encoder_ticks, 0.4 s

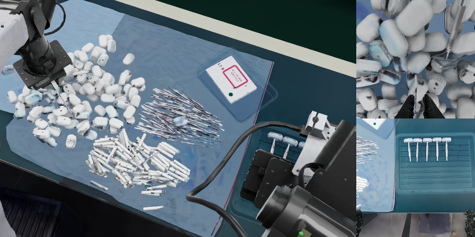R joints -14 77 100 -85 -6 -12, 273 -228 312, 48 -1 -88, -1 -100 1, 94. L joints 15 119 97 -68 0 -43, 382 286 71, 0 0 -100, 85 -53 0, 12. Camera 66 -131 890, 38 15 -91, 37 -93 0
1884,2924,3184,1084,1982,1908,94,2223,3396,3150,1275,2050,1562,12

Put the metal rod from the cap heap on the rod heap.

1884,2924,3184,1084,1982,1908,94,2226,3408,3122,1303,2051,1569,12
